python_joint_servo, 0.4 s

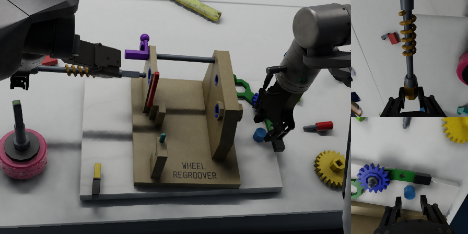R joints 104 24 -134 -83 -137 -26 -50, 451 -156 58, 0 0 -100, -97 -24 0, 35. L joints -94 53 109 -103 -6 53 -45, 521 272 128, 50 15 -85, -87 5 -50, 24. Camera 2 203 750, 55 -23 -81, -12 -97 19
right.servo_j([1.823, 0.426, -2.336, -1.454, -2.386, -0.450, -0.877])
right.gripper.move(0.035)
left.servo_j([-1.644, 0.916, 1.907, -1.801, -0.103, 0.924, -0.782])
left.gripper.move(0.024)

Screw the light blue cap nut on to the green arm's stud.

right.servo_j([1.766, 0.410, -2.348, -1.418, -2.395, -0.426, -0.830])
right.gripper.move(0.000)
left.gripper.move(0.000)
